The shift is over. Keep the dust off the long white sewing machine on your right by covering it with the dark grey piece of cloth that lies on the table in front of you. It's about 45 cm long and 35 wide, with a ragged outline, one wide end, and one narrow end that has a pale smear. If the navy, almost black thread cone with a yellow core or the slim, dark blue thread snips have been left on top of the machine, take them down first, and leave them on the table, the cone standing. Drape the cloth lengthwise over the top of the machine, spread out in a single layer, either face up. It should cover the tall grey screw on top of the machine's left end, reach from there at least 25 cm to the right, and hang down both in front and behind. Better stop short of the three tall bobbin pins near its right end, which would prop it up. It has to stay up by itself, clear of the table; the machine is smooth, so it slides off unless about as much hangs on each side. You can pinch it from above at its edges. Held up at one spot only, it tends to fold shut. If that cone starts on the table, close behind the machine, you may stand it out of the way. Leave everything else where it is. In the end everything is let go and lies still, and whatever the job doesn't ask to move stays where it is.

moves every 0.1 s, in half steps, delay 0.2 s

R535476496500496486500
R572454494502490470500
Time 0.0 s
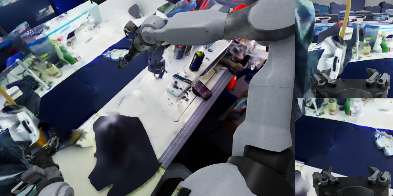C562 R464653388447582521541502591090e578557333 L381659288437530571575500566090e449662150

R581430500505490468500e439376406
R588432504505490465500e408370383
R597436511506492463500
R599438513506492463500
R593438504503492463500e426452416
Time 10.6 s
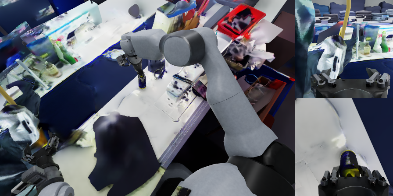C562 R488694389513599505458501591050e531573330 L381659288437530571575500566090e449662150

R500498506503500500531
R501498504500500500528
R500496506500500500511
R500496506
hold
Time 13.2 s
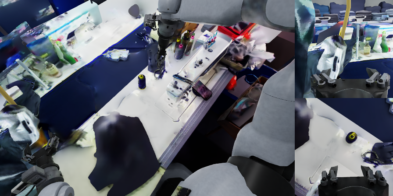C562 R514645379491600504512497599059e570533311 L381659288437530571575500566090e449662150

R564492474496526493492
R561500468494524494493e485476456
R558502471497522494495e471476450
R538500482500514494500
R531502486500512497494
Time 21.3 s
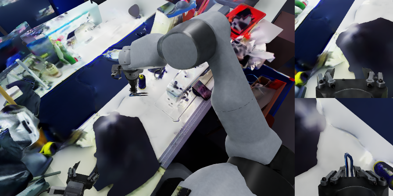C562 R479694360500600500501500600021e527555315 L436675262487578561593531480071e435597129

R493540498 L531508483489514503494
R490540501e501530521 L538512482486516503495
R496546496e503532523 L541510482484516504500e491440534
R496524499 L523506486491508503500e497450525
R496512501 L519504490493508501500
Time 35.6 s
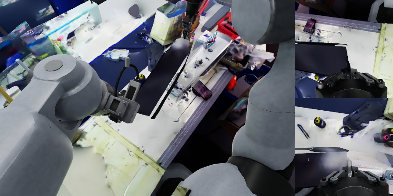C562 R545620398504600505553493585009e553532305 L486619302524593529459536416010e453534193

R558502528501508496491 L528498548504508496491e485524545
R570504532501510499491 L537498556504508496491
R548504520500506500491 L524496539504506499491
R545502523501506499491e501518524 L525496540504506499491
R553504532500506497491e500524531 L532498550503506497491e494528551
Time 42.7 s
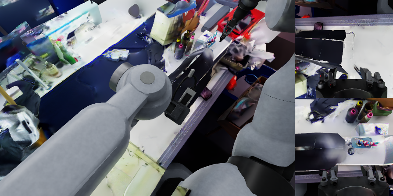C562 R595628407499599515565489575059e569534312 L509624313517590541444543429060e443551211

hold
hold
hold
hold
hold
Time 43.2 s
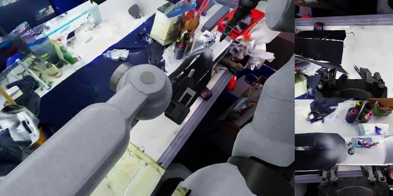C562 R595628407499599515565489575059e569534312 L509624313517590541444543429060e443551211

done
